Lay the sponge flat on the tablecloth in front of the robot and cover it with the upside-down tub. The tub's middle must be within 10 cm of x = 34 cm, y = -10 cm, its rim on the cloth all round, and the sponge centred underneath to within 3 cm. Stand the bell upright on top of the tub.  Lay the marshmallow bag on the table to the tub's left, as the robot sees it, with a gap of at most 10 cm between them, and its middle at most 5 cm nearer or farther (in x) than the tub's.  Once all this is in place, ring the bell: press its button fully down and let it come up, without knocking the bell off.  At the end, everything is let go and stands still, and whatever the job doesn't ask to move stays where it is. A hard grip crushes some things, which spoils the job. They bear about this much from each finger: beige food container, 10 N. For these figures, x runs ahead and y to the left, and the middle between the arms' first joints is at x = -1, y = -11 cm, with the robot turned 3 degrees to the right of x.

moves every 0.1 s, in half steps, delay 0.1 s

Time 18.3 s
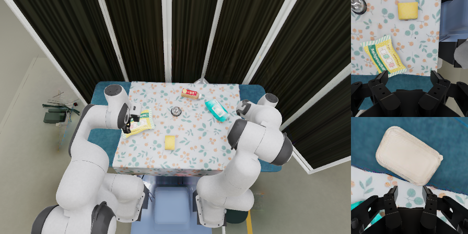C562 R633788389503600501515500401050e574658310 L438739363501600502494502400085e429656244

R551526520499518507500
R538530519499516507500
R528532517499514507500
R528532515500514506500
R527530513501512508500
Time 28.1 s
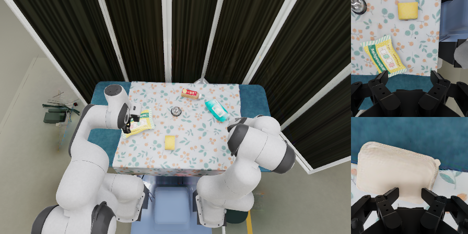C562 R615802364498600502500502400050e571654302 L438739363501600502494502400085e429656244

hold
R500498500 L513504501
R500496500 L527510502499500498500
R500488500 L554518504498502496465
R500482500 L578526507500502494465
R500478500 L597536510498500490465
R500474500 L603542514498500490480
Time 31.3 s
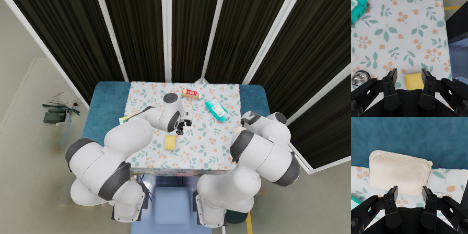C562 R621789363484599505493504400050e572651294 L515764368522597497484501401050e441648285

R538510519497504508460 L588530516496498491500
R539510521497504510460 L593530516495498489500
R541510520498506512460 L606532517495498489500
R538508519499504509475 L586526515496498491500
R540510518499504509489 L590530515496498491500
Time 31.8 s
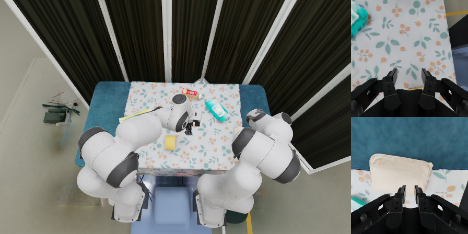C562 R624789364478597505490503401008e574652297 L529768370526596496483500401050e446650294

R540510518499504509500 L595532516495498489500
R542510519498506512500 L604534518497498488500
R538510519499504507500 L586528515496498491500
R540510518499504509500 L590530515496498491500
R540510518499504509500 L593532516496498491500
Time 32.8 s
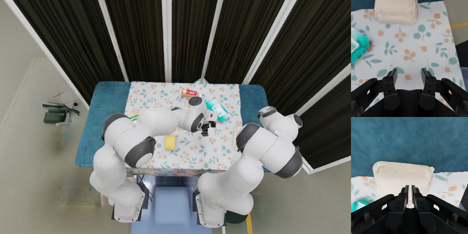C562 R631790365467594507485502401008e579655302 L556777371534594493481499402050e459658311

R537514517499504509500 L583530518500498494500
R540514518499504509500 L586532519500500494500
R540516518499504509500 L591534521499500492500
R540516518500506511500 L600536522499500492500
R537516517499504507500 L581530519500500494500
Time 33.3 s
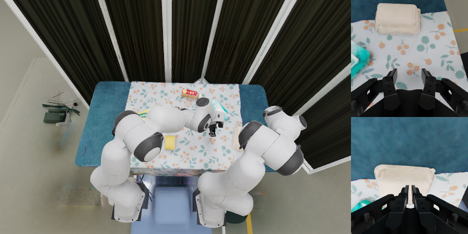C562 R634790365462592509481502402008e582658305 L569781373538592491479499402050e465665318

R536518515499504507500 L587534519500500494500
R535518516499504509500 L593536521501500493500
R535520516500504511500 L601536521501500491500
R536522515500504511500 L609542523501500491500
R536524515499504509500 L604544523501500491500
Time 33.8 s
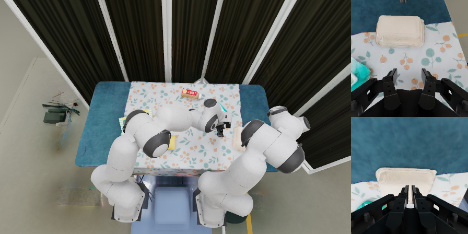C562 R636791365457590510478501402008e585660307 L584785373542590489478499403050e473673324

R535524516499502507500 L596542524501500493500
R528520517 L568534524
R525520518 L557532522502498495500
R522518517499500503500 L545530521
R521518515 L542528519
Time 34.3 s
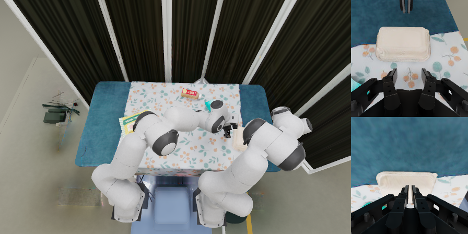C562 R638793366454588510477500403008e588662309 L595791374545589488477499403050e479682328

R521516515 L540526518503498497500
R520516513 L536524515
R520516513 L529524514
R520516513 L525526514
R519516514 L521526515
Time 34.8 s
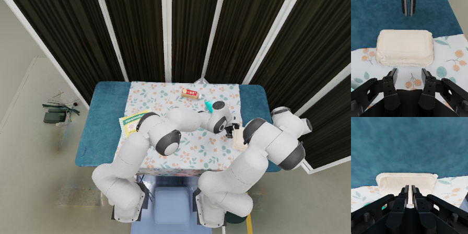C562 R639794366454588510477500403008e589663310 L599794375546588488476499403050e482686329

R519516516 L521528515
R519516516 L519524514
R519514516 L518520512
R519514516 L516514513
R519514514 L513510512
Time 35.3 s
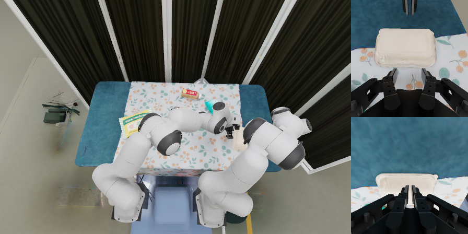C562 R639795366454588510477500403008e589664311 L600796375546588487476498403050e483689330

R518512512 L512508513
R514510507 L512508513
R508506503 L510508509
L509508505
R499496498 L505506502
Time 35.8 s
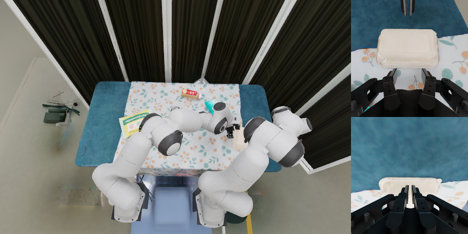C562 R641797368454588510478499403008e591666313 L602797376546588489477500403050e484690330

R498492496
R497492497
R497494497 L498496501
R495494498 L498496501
R495494498
R495494498 L497498499
R495494498 L497498497
R495494498 L497498497
R495494498 L497498497
R495494498 L497498497
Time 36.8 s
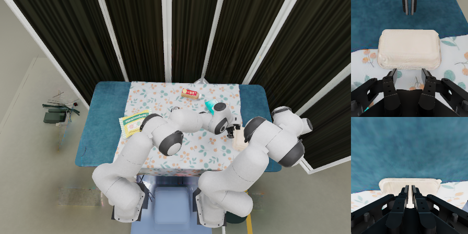C562 R642797368453588510478499403008e591666313 L602798377546588490478500403050e484691330

R495496498 L497498497
R495500498 L497498497
R497502497 L497498497
L497498497
L497498497
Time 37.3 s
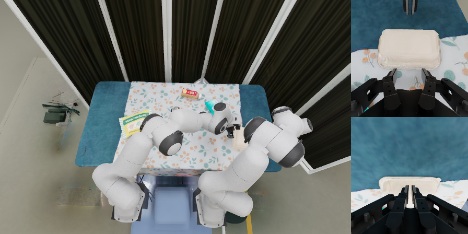C562 R641796367453588510477499403008e591665313 L602798377546588490478500403050e484691330

L497498497
L497498497
L497498497
R503514503 L497512499
R502528504 L498526501
R502542506 L499540503
R501554508 L502552506
R504560509 L505556507499502498500
R505564511 L508554510
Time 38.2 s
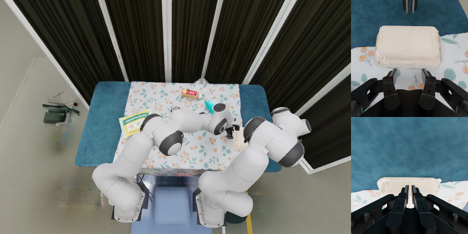C562 R640799367453588511477500403008e591666314 L601802376545589489478499403050e485692331

R506560510 L514546514
R507554512 L516540517502502495500
R509546511 L518532518502502495500
R512540513 L519526520504502494500
R504532516 L527520519504502494500
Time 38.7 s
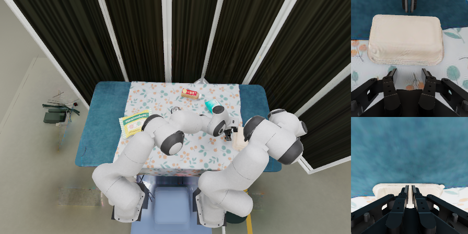C562 R639805367453588510477499403008e592668316 L600807376544589488478497402050e486695332

R497526519 L535516516504504494500
R490524519 L542514513504504494500
R486522519 L546514512502504495500
R484522515 L543514511
R486520512 L537516511
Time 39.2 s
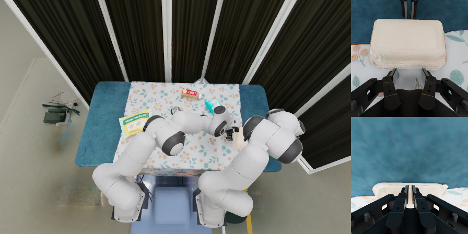C562 R637806369453588510478500402008e592669317 L604807376546588488477499403050e487698332

R487518512 L532516511
R489516511 L529516512
R487514510 L528514510
R483514511 L532514509
R479512511 L535514507
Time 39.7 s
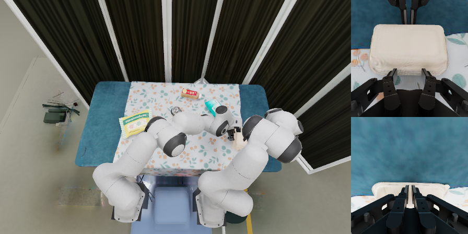C562 R636807369454588510478500402008e591669317 L606807376545589488476499403050e489700331

R475512512 L540514508
R474512511 L539514506
R472512511 L537516507
R471512509 L536516505500498496500
R471512509 L536516505500498494500
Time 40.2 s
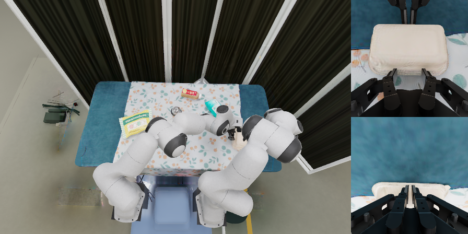C562 R636807370455589510478500402008e591669317 L606807377544589488476499403050e489700331

R471512509 L536516505501498493500
R471512509 L536516503501498493500
R471512509 L536516503501498493500
R471512509 L536516503501498493500
R474506504 L530508494501498493500
R476498499 L524502486501498493500
R475486497 L526490485501498493500
R474474495 L526478483500498494500
R474460493 L523462482500498494500
R472450494498502505500 L521450483
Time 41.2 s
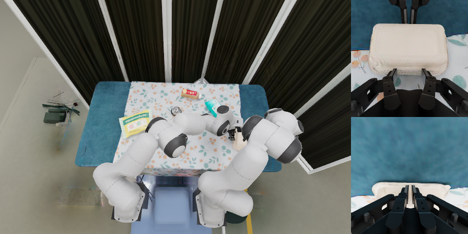C562 R637805369456589512477502403008e590667316 L607806376544589488477499403050e489699331

R469458493496502506500 L518456482
R467472492494500507500 L516468481
R464486491492500507500 L513480480
R465496493492498507500 L513490480
R465500493490498508500 L514492481
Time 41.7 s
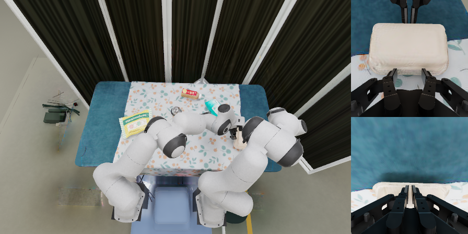C562 R637800369457589514476504403008e589664313 L608802376545589489477500403050e489697330

R465500495492498507500 L515492483
R466498496492498507500 L515490483
R466498496492498507500 L516490485
R468498496492498507500 L516490485
R466488496492498507500 L516480485
R464476497492498507500 L516468485
R455458497492498507500 L506450483
R446444496492496507500 L497436482498498496500
R418442494492496507500 L468434479
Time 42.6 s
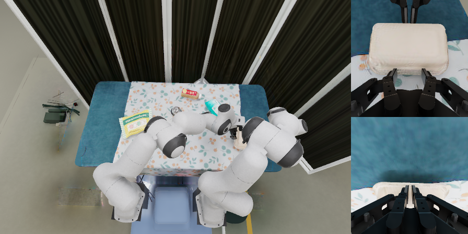C562 R637797369457589514477504403008e587663311 L607799376545589490477500403050e487694329

R393446492490494508500 L443438476498496496500
R401462490490496508500 L451454475497496497500
R391478488490496508500 L441468472496494495500
R386490486492496507500 L437480472496494491500
R395498486491496506500 L445486471495494489500
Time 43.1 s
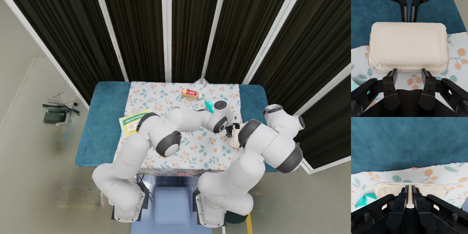C562 R625790369455588512479503402008e581657305 L595792376542590491479500402050e480683328

R387500488493494503500 L437488474497496488500
R381498490493496503500 L432484476500496489500
R393496492494496502500 L442480480500496489500
R389494491494496502500 L438478480500496489500
R385494493 L436476481500496489500
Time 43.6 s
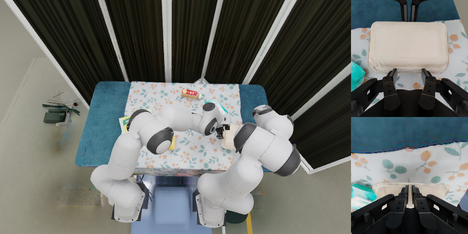C562 R609790368454588509483501401008e576654301 L580793373543590491482498402050e472675327

R396494493 L445478481503496490500
R389496493497498503500 L439478484503496490500
R386496495 L437478482503494490500
R396496495497498503500 L446478485503496490500
R391496497 L441478487503496490500
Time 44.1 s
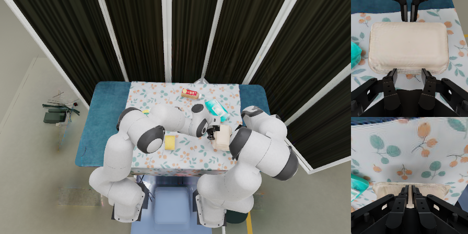C562 R594791367453588508486501401008e571652296 L564794372544590491485498401050e463668325

R386494496496498502500 L436476487503496490500
R397494496 L448476489503496490500
R393494496 L443476488503496492500
R388492496498498501500 L439476488503496492500
R399492496 L450476488505496491500
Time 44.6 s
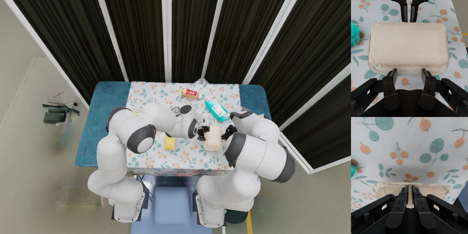C562 R579791367453588506488501401008e566650293 L549794370544589492487497401050e455663322

R393492496 L443476488505496491500
R389492498497498503500 L440476490506496493500
R400492498 L451476490504496494500
R393492498496498502500 L445476492504496494500
R391492497 L442476491504496494500
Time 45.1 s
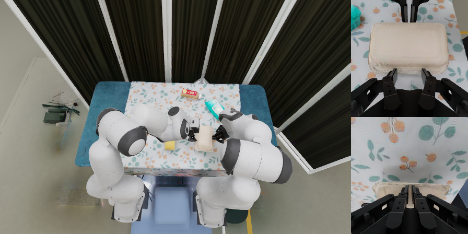C562 R564791366453588505491501400008e562649290 L533793369545589494490498400050e448658318

R400492498498498501500 L451476492503498492500
R395492495 L446476489503498492500
R390492495496498502500 L442476491503498492500
R401492495 L453476491501498493500
R395490495496498502500 L447474491502498495500
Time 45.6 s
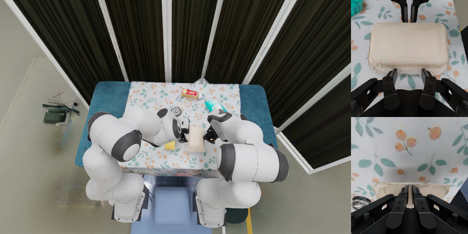C562 R548791365453588504493501400008e558649288 L518794367545589496493498400050e444654311

R393490496 L445474492501498493500
R402490497498498501500 L454474493503498492500
R397490496 L449474492503498492500
R393490496498498501500 L448474493503498492500
R402490497 L457474494503498492500
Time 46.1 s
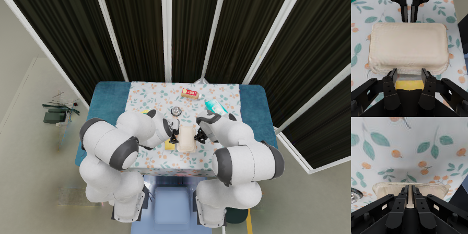C562 R533791365453588502496500400008e555648287 L503794366545589497496498400050e443651303

R395490497498498501500 L455474495503498492500
R390490499 L454476497503498492500
R405490500 L470476499503498492500
R403494500496498502500 L470480499504498490500
R405498504 L473482502504498490500
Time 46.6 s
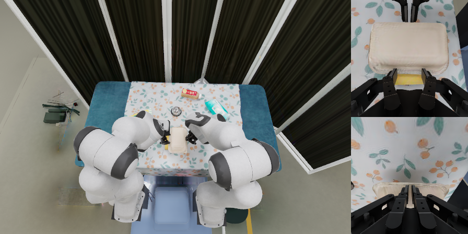C562 R519791363454589502498501400008e552648287 L489794364544590497498498400050e443649296

R416500506 L484482504504500490500
R421510508497498503500 L490490508504500490500
R428520510 L497496510504500490500
R433528510 L500500511504500490500
R442526513495500504500 L509498511504500490500
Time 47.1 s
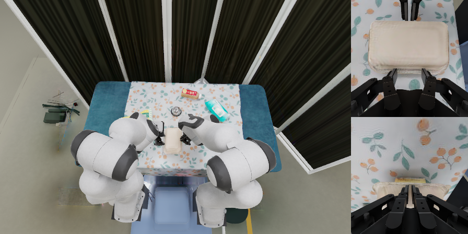C562 R511791362454589502499502400008e550649287 L481795362543590498499498400050e443649294

R448530515495498504500 L516502513504500490500
R454532514495498504500 L523504514504500488500
R457532515 L524508516504500490500
R455532516 L524514516504500490500
R455532516 L525518518503500490500
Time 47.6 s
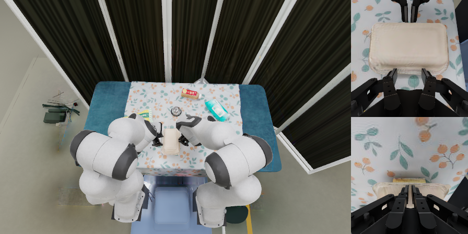C562 R509795362454589502498501400008e549650291 L479796362544590499499499400050e442649295

R457532517 L526522517503500490500
R459528517 L528518517502500488500
R460522518 L531514518502500488500
R463516519 L532508521502500488500
R461510522 L533504523503500490500
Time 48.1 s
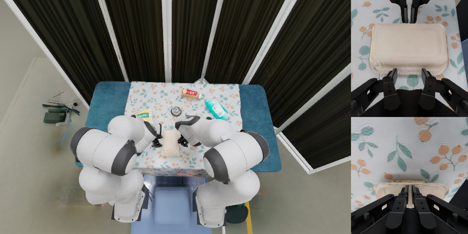C562 R509798361454589500499500400008e549650295 L478799361544590498499498400050e441650297

R463508521 L533500523504500490500
R463508521 L533500523504500490500
R464508519 L534502519503500490500
R465508514 L535502516500502489500
R467506514 L535500516500502489500
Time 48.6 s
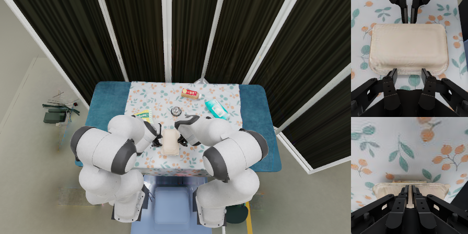C562 R508798362454589501498500400008e548651296 L478799362544590500500500400050e441650298

R466506512 L535500516500502489500
R466504512 L534500514500502489500
R466504512 L534498514501502491500
R466504512 L534498514501502491500
R465514514 L535508516501502491500
R466524516 L534516519501502491500
R466534516 L534526519501502491500
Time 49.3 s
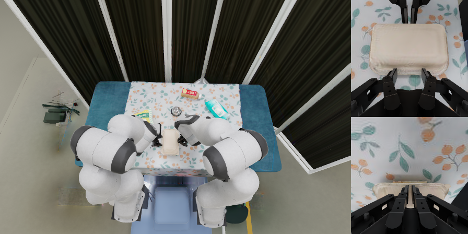C562 R508799362454589501498501400008e548651297 L478800363544590500500500400050e440650300

R466540516 L535530518500502489500
R466540516 L535530518500500489500
R465536514 L535528516500500489500
R465532514 L535524516500500489500
R465528514 L535522516501500491500
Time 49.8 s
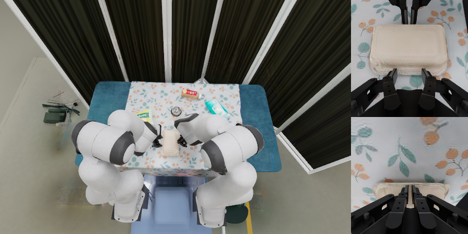C562 R508804363454589501498500400008e547653303 L478804363544590500500500400050e438652307

R467520514 L535514516501502491500
R467518514 L535514516501502491500
R466518512 L536514515501502491500
R464514512 L534510514501500491500
R464512512 L534508514501500491500
